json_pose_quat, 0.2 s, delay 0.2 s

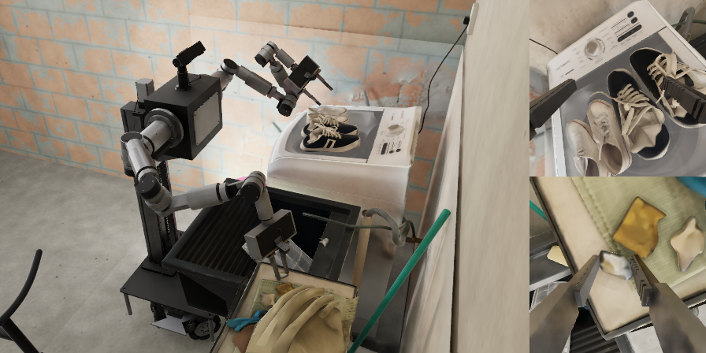R 581 -527 197, 31 -13 -94, -37 -93 1, 32. L 473 378 367, 79 1 -62, -28 -88 -37, 92. Camera 870 -1474 1223, -28 78 -56, 94 34 0
{"right": {"position": [0.581, -0.527, 0.197], "rotation": [0.035, 0.968, -0.187, 0.165], "gripper": 0.032}, "left": {"position": [0.473, 0.378, 0.367], "rotation": [0.111, -0.874, 0.214, -0.423], "gripper": 0.092}}

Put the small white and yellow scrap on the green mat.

{"right": {"position": [0.549, -0.559, 0.190], "rotation": [0.029, 0.970, -0.188, 0.151], "gripper": 0.029}, "left": {"rotation": [0.111, -0.873, 0.215, -0.423]}}
